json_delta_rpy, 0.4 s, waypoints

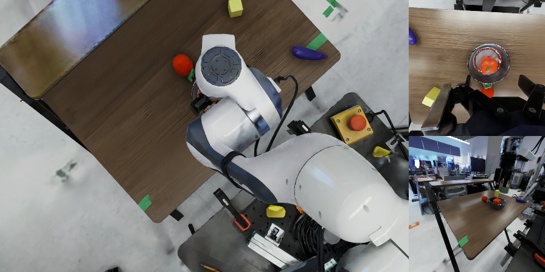R 552 -8 136, 0 0 -100, -9 100 0, 88. Camera 457 107 1414, 3 -2 -100, -65 -76 0

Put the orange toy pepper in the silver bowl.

{"done": true}
